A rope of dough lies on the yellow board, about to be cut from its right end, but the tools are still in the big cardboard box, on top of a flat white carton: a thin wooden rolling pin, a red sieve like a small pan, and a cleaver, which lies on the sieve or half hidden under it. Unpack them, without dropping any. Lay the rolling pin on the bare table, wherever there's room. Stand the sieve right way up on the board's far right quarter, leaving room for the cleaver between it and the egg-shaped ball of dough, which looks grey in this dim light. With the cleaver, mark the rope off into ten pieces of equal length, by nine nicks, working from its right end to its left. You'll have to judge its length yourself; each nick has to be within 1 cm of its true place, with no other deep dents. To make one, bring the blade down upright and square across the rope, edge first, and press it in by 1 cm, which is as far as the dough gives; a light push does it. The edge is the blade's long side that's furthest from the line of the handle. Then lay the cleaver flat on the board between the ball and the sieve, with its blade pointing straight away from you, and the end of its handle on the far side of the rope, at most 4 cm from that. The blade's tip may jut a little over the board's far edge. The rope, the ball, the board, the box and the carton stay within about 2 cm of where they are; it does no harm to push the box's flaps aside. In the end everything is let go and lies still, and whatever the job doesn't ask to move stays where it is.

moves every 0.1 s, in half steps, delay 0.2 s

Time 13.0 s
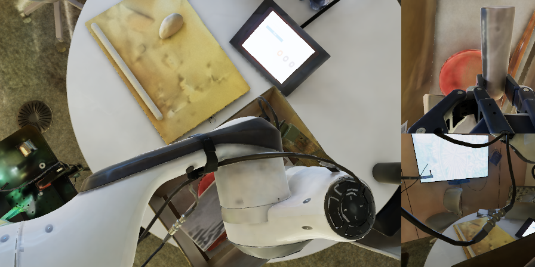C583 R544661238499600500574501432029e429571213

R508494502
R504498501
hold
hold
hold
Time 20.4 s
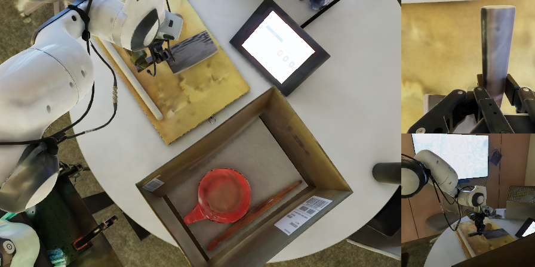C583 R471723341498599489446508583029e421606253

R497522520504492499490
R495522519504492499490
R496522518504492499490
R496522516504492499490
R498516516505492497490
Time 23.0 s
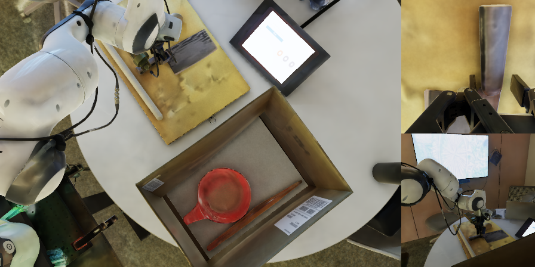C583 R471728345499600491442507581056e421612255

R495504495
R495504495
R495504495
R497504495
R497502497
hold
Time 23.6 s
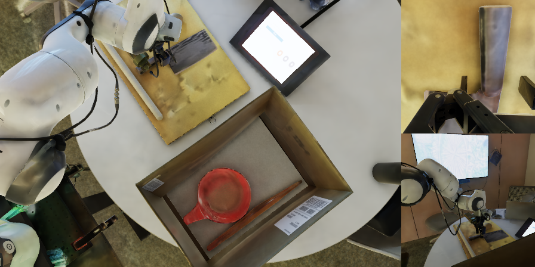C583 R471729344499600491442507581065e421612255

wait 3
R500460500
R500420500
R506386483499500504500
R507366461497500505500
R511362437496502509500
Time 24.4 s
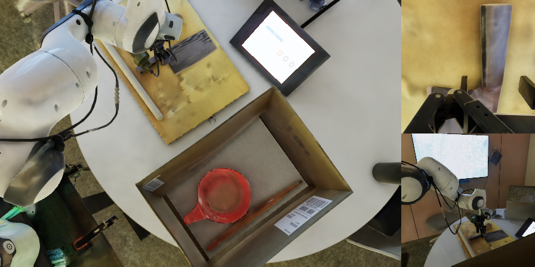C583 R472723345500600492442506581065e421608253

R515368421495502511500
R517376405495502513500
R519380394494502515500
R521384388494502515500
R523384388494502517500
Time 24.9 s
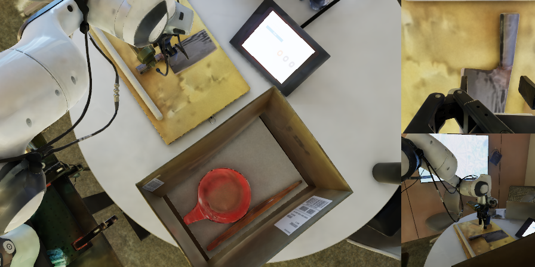C583 R479699333495599490443505582065e422592245

R523384388494502515500
R522384392494502515500
R522388392496502516500
R521390394496502516500
R518410401497500512500
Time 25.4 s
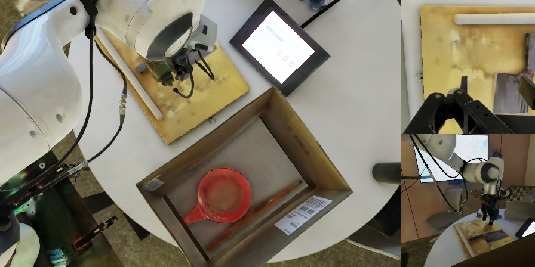C583 R488678313486598487444503583065e423579234

R516428409498500510500
R510444416498500508500
R506456415496502507500
R507464411497502505500
R507466409
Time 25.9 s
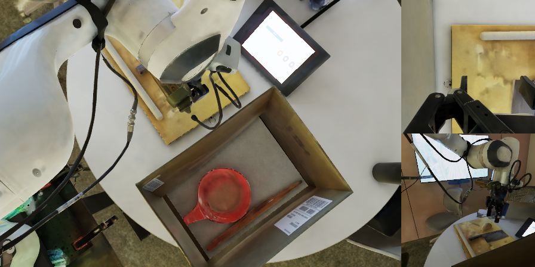C583 R494665295481597487444500583065e423571225

R506474405
R505478402
R503482400
R501486428
R502490431
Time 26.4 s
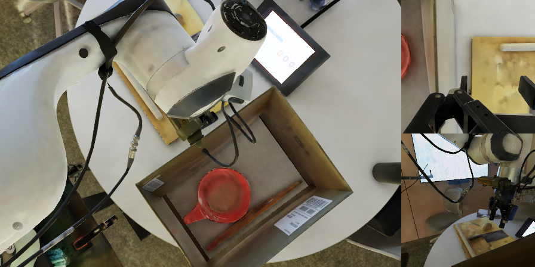C583 R498662278478596485445501583065e421565218

R505492427
R507494417
R506494433
R507492430
R507492428
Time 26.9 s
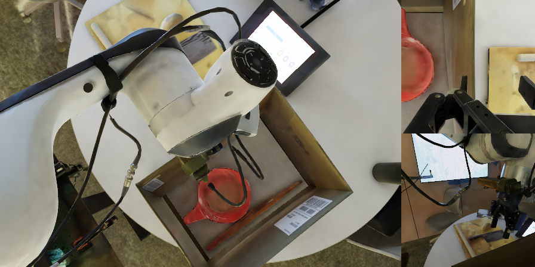C583 R500662263478596485445501583065e418561213

R509494418
R507494436
R508498432
R511504431
R513508421
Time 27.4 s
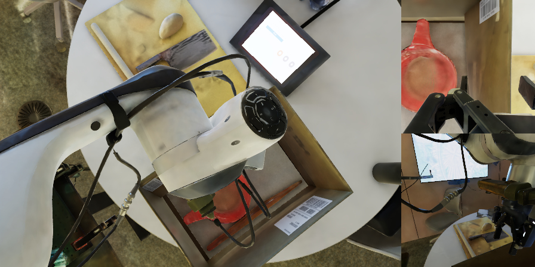C583 R502662249478596485445500583065e416558208

R516516415
R517524414
R516528415
R514538423
R513548429
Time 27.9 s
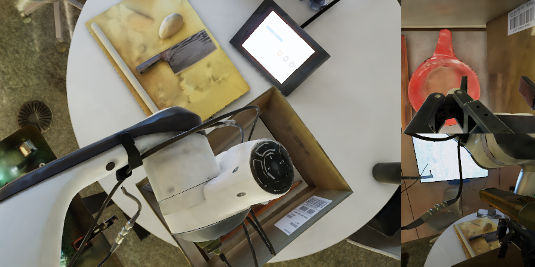C583 R505667232477596486445499584065e416557204

R514552433
R513562439
R515572444
R515574448
R515556463
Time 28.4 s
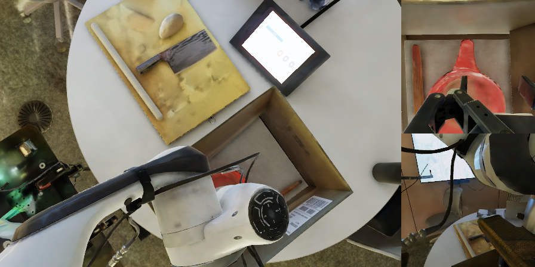C583 R506677219477597487446498584065e418558201

R512550474
R511542482497496497500
R508540485497496497500
R507536487495496497500
R509532488495496497500
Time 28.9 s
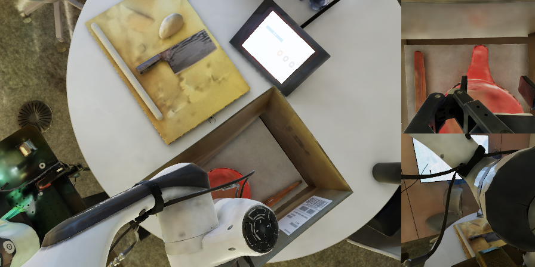C583 R505687214477597488446497584065e421560200

R509526488495496497500
R511522488495496497500
R511520488497496497500
R511520490497496497500
R511522490497498497500
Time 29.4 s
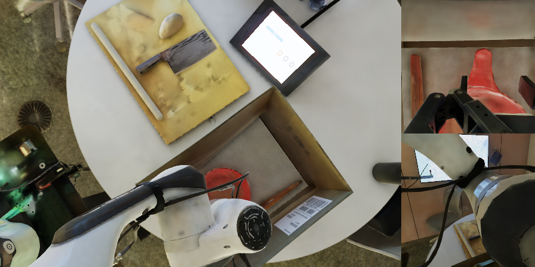C583 R504692213477596488446498584065e423561200

R513516491495498495500
R514510493495498495500
R514506495495496497500
R514502495495496497500
R514502495495498497500
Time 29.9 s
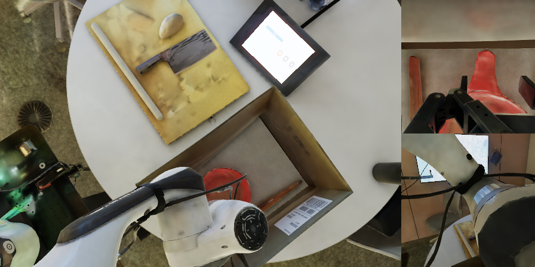C583 R504695213477596488446498584065e424562200

R514502495497498497500
R513502497
R511502498
R508502500
R508500502
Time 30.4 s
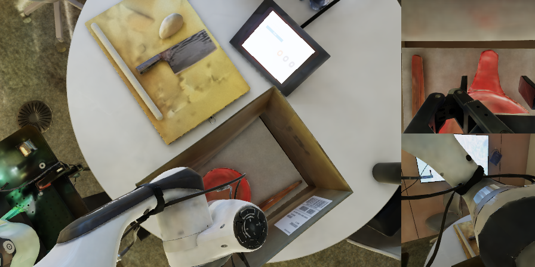C583 R505695212478597486444499583065e424562200

R506500501
R504500501
hold
hold
hold
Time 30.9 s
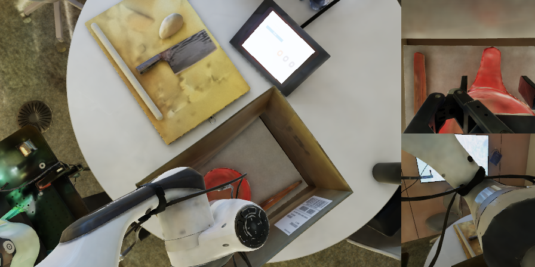C583 R506695212478597486445500583065e425563200

hold
R494516499
R490530498498502500500
R490540498
R490534498
R490532498500502500500
R490526498
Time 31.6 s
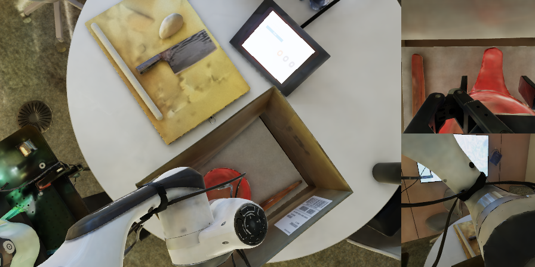C583 R505699212478596486446500584065e426564201

R491522496
R490520498
R490520498
R488520497
R488518497500502498500
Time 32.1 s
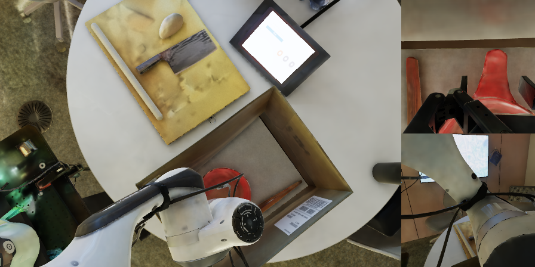C583 R505703211477596486446500584065e428566201

R490514498
R490508498
R492504500
R492502500
R492500500
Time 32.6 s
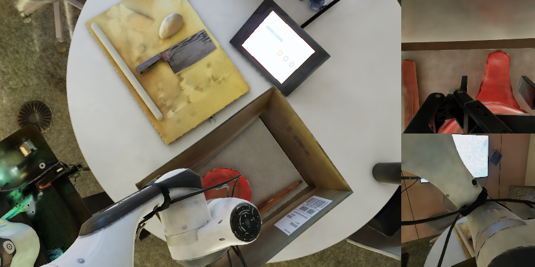C583 R504706211477596486447500585065e429567201

R492500500
R492500500
R492498500
R494494499
R496492499
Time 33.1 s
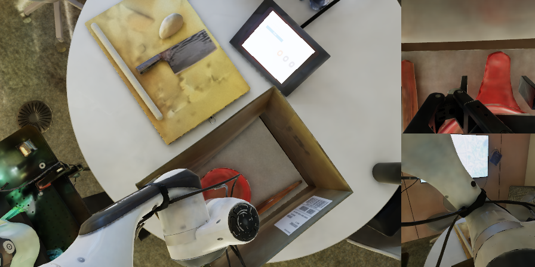C583 R504707211477596486447500585065e429567201

R498492500
R498494501
hold
hold
hold
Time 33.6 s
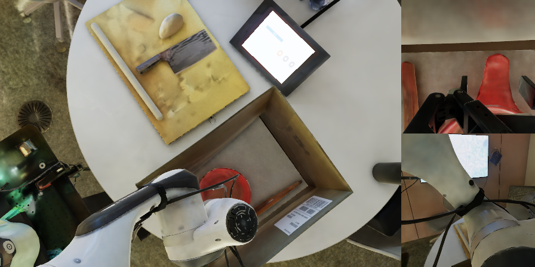C583 R503706211478596486447500585065e428566201

hold
R502502500500500500460
R502502500500500500460
R502502500500500500460
R502502500500500500460
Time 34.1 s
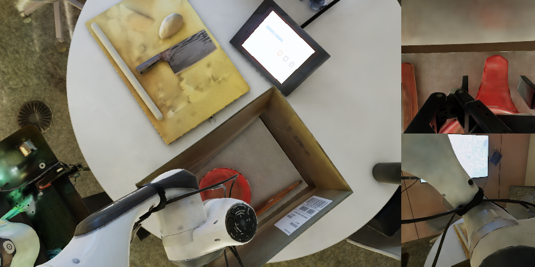C583 R503706211478596486447500585052e428566201

R502502500500500500460
R502502500500500500460
R502502500500500500460
hold
hold
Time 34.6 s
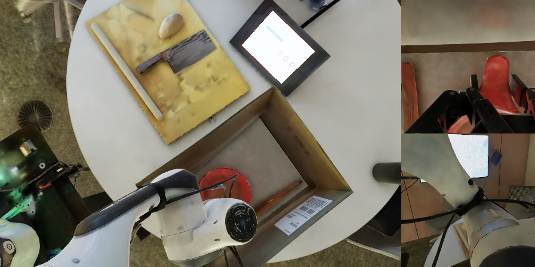C583 R503706211478596486447500585043e427566201

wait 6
R508456516
R517412531
R522368544
R520338552
R517328556
R514330555
R511342558
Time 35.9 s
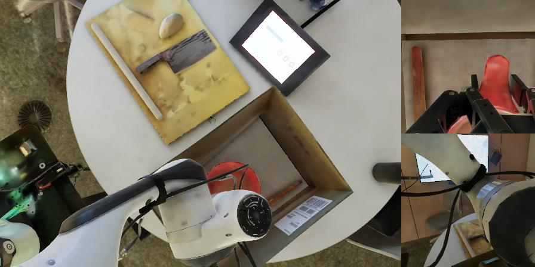C583 R508687217479597485446502584043e423562203

R510352560
R507374572
R505390583
R500418593
R497440596
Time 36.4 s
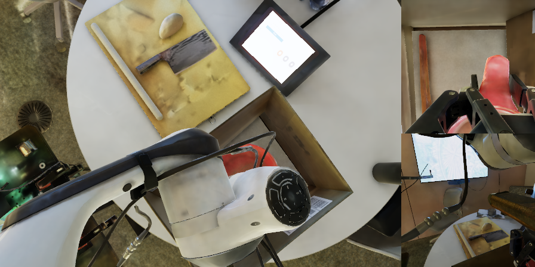C583 R511661229480597485446502584043e417558204

R495458587501500504490
R495476587
R495486589
R494492593502500507490
R497494571502500507490
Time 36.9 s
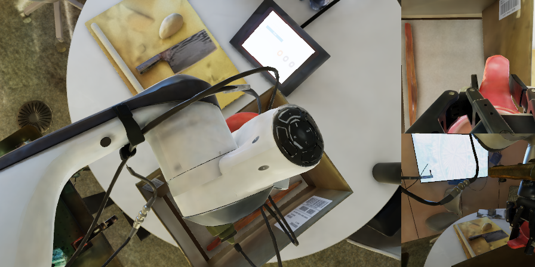C583 R510653246481597485445502584043e418560209

R497494573
R496492577
R495490589501500504490
R494490575
R494492577
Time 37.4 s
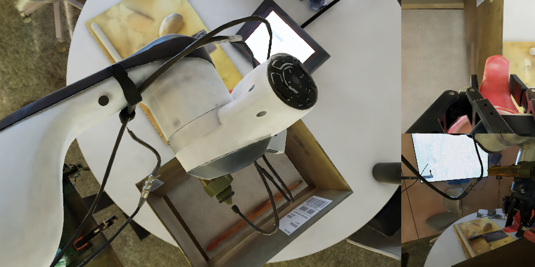C583 R509653261480597485444502583043e420563214

R495494579
R495496587
R498496567
R498506569501500506490
R499514572
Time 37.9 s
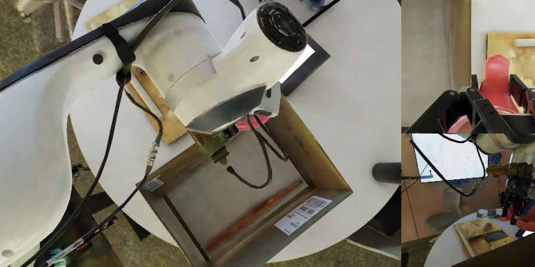C583 R507654277481597485444502583043e423569220

R498518576
R498532578
R498544578
R500546568
R503558556
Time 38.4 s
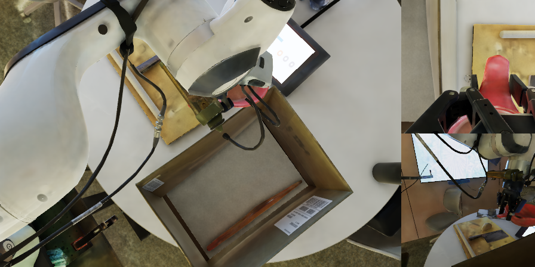C583 R505659291480597485443501582043e427577227

R503566546
R507572541
R508580535
R511584531
R510586525
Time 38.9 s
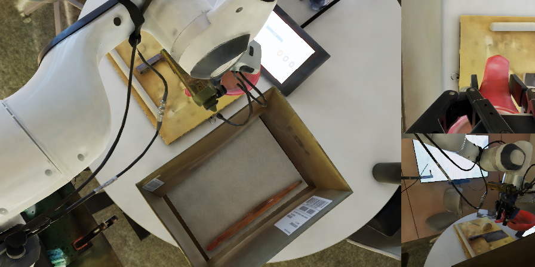C583 R504673300478596484443501582043e430586233

R512560517
R511562513
R512564509
R512576509
R511562505
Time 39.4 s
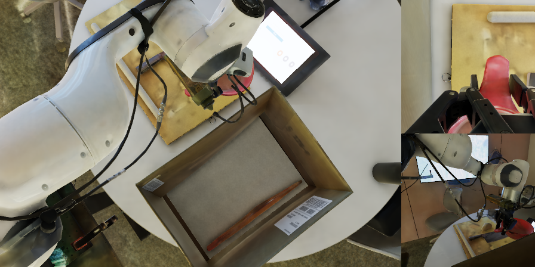C583 R504689303478596485443500582043e432594236

R512566503
R514570501
R515576499
R515564499
R515558499
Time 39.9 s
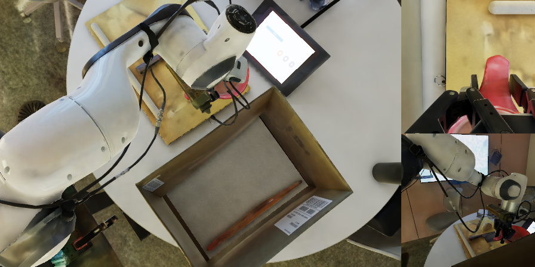C583 R503703304477596485444499583043e434601238

R516548500
R516540500
R517534498
R517528498
R517522498
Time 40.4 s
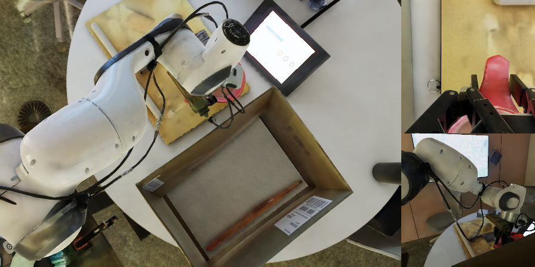C583 R503714304477596485444499583043e435607239

R517518498
R517516498
R515516497
R515516495
R515512495
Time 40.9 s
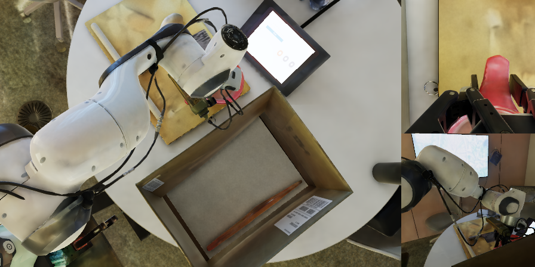C583 R503719304477596485444499583043e436610240

R515506495
R515504495
R514504495
R514504495
R512504495
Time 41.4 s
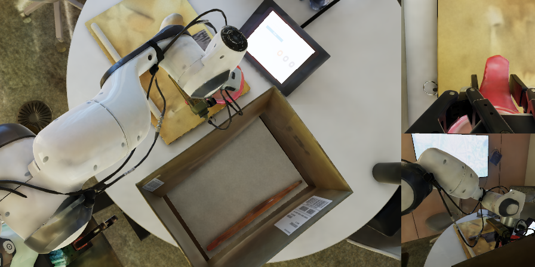C583 R504720305477596486444499583043e436612240

R510502494
R505502495
R501502494
R499500496
R497500495
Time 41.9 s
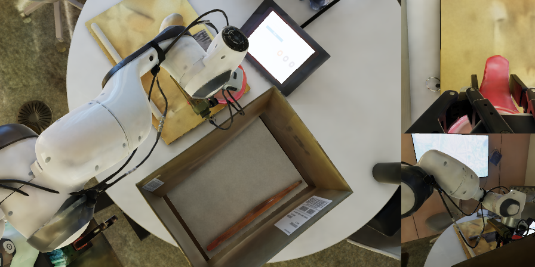C583 R505720305479597485444500583043e436613240

R497500495
R497500495500498500516
R497500495500498500516
R497500495500498502516
R495500497500500502510
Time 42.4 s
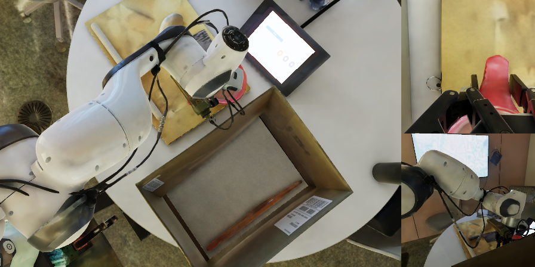C583 R506720304479597485444501583048e436613240

R496496501
R497492503
R497492503
R497492503
R497492503
R497492503
R497492503
R498494501
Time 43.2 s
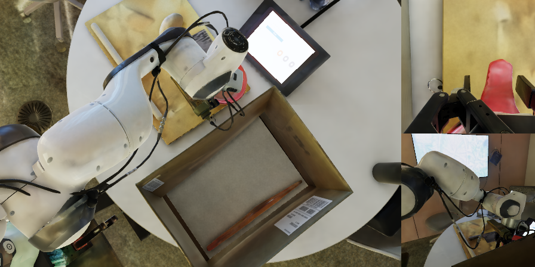C583 R505721304479596485444501583059e436613240

hold
hold
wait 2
R496464499
R494426499
R495386495501500494500
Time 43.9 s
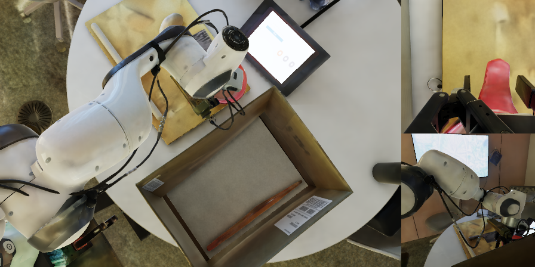C583 R505720304479596485444501583059e436610239

R494362492502500490500
R489352485503502488500
R487352478504502484500
R488356472503504480500
R491360469504504476500
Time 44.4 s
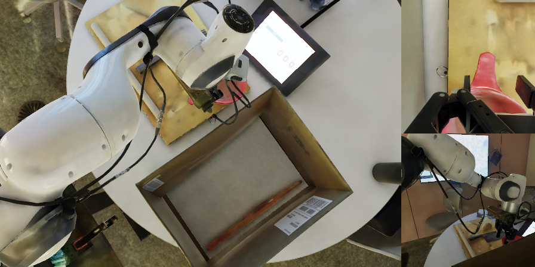C583 R506696305484598487443502582059e432596237

R500370459503504472500
R506380448501504471500
R515402430498504473500
R522418417498504475500
R530446409497502479500
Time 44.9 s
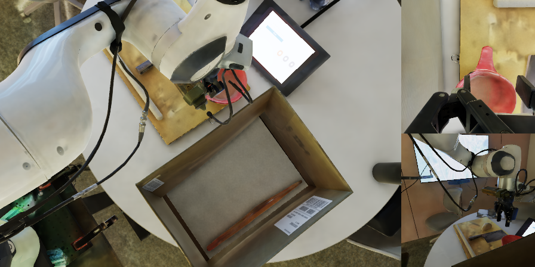C583 R507670301497599489444507582059e423576230

R534464403496502483500
R533480413495500485500
R535492414495496486500
R537498414495494488500
R540502411494494490500
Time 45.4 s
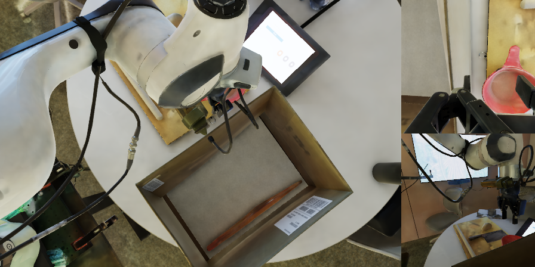C583 R513661285506599486447515583059e418566223

R532502434496494491500
R532500434496494491500
R535498430494494490500
R540498419494494490500
R534498436496494491500
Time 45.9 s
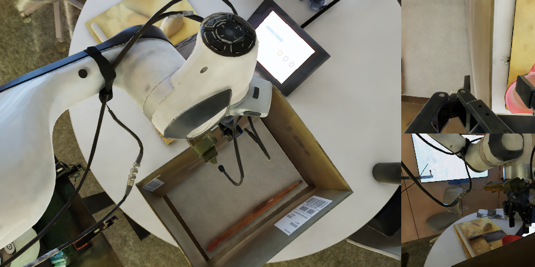C583 R518662271509598482446519582059e417563219

R537500433496494491500
R538502429496494491500
R542504420494494490500
R547510415494494492500
R550516413496494493500
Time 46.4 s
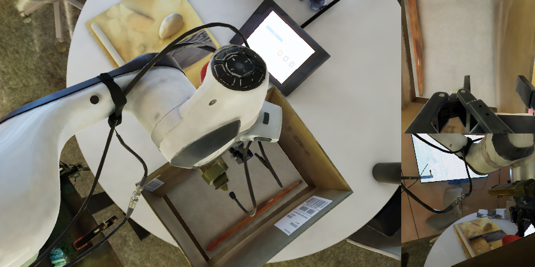C583 R524662257511597479446524581059e417562215

R549520417496494493500
R552528420498494493500
R554536422498494493500
R557542427498494493500
R558552430498494493500
